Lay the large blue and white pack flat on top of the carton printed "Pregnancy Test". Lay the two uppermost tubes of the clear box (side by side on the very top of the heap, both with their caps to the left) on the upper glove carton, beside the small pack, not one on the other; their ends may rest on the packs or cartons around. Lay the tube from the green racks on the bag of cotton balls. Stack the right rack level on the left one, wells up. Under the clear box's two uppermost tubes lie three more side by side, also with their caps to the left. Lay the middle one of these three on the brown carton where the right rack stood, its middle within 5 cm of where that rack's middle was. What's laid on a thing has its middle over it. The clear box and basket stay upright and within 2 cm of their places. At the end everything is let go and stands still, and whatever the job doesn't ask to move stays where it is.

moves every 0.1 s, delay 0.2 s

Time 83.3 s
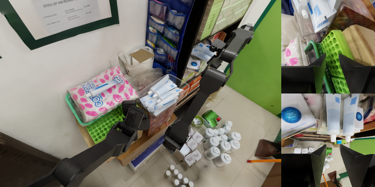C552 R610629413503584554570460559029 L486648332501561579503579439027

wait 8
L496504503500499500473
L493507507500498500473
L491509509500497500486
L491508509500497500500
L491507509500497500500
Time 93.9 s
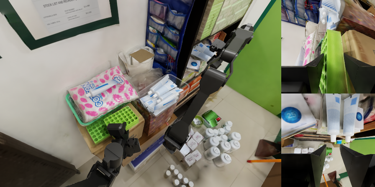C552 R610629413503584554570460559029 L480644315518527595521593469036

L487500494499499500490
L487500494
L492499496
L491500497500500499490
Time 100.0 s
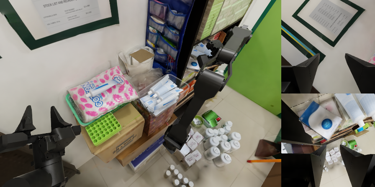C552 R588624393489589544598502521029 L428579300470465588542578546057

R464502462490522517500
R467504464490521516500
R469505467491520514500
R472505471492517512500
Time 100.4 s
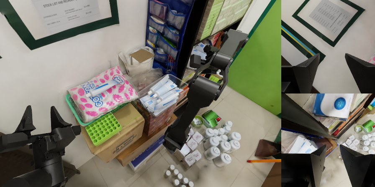C552 R573623378480591536596525487029 L428579300470465588542578546057

R478504477493514510500
R484503483495510507500
R491503490497506504500
R496501496498502502500
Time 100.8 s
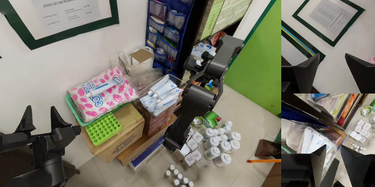C552 R563624367474592531586536464029 L428579300470465588542578546057

hold
hold
hold
hold
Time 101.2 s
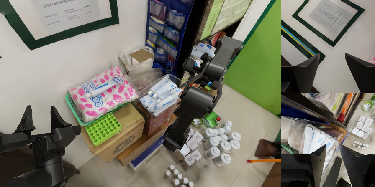C552 R562625366473592530583538459029 L428579300470465588542578546057

R499501500
R494502500498501500500
R488502501496502500500
R482503501494503500500
R477504501492504500500
R473504500491505500500
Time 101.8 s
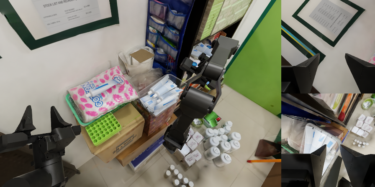C552 R558625366474593527583536457029 L428579300470465588542578546057

R471504498490506499500
R468505497490506497500
R467505495490507496500
R466504494491507495500
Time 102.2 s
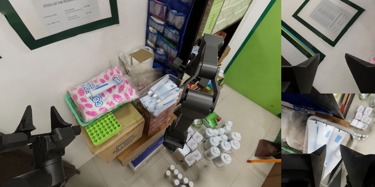C552 R547627366477596517580529448029 L428579300470465588542578546057

R468503492492508494500
R468504490493508493500
R470503489495508492500
R472502488497508492500
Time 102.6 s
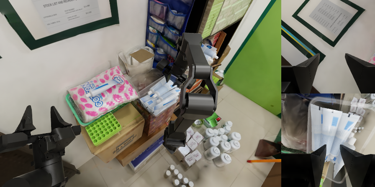C552 R534629364486599507577515437029 L428579300470465588542578546057

R474502488498508492500
R477501489499508492500
R480501489500507492500
R483500489502506494500
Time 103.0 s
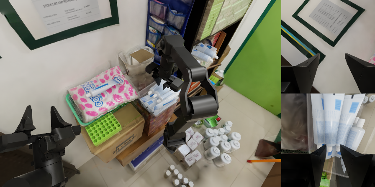C552 R523630359498600503571504429029 L428579300470464588542578546057

R486500491502505495500
R489499493502504496500
R492499494502503497500
R495499497502502498500
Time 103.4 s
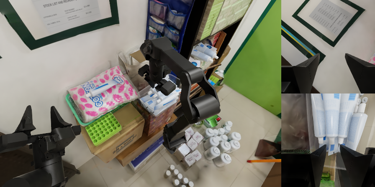C552 R516630355507600505565499424029 L428579300470464588542578546057

R498499498
R500500500
hold
hold
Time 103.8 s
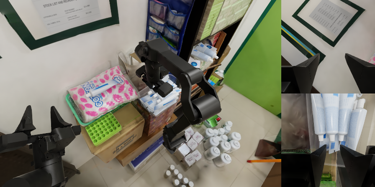C552 R514629354510599507564499423029 L428579300470465588542578546057

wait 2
R501506500
R502511501
R502514502500499500500
R502515502
R502515502500498500500
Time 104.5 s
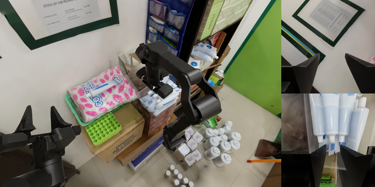C552 R515632354510599507564499423029 L428579300470465588542578546057

R502515502
R502514502
R502514502500499500500
R502515502
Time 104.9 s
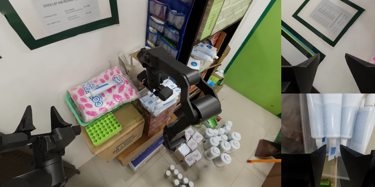C552 R516638355510599507565499424029 L428579300470465588542578546057

R502515502500498499500
R501509501500499500471
R500503500500499500471
R500500500500500500484
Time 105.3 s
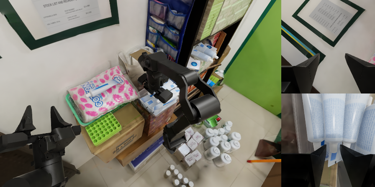C552 R516644356510599508566499425023 L428579300470465588542578546057

R500500499500500500487
R500500499500500500487
R500500500500500500487
R501494500
R501488499502500502490
R501485499502500502490
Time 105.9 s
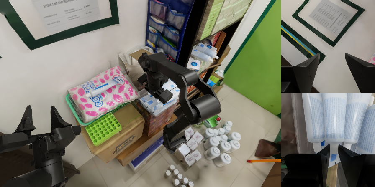C552 R516644356510599508567500425014 L428579300470465588542578546057

R500484499503500502490
R500485499503500502490
R501485499503500502490
R500485499502500503490
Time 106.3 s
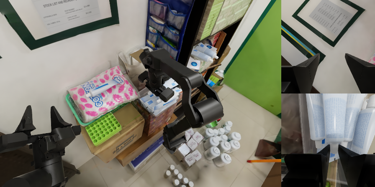C552 R517638355507599511566503425014 L428579300470465588542578546057

R500488499
R501488499503501502490
R503487497504501502490
R503485497504502503490
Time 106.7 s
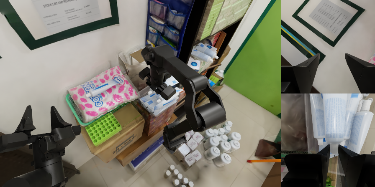C552 R517633355504599513566507425014 L428579300470465588542578546057

R503485496503502503490
R503486497504501503490
R503485497504501503490
R503485496504502503490
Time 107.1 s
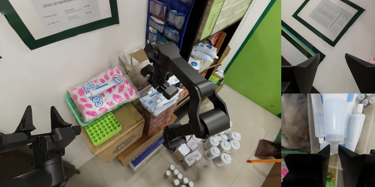C552 R518627353501598518564513424014 L428579300470465588542578546057

R502490497502501502490
R501496499
hold
hold
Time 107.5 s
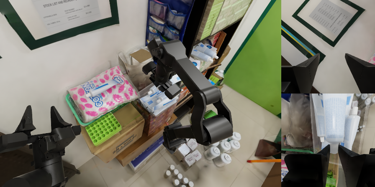C552 R519623352499598522562518424014 L428579300470465588542578546057

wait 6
R497499500500500501490
R491498497500500502490
R481497493500499504490
R472495489499499507490
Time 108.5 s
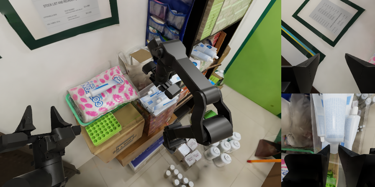C552 R518622352498598522563518424014 L428579300470465588542578546057

R465493483498499508490
R461492477496499509490
R458490470495499510490
R459490464493499510490
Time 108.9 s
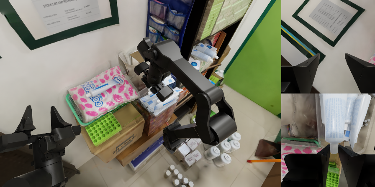C552 R507620347489597520562523425014 L428579300470465588542578546057

R460489458492498509490
R464489452490498508490
R469488448489498507490
R476489446488498506490
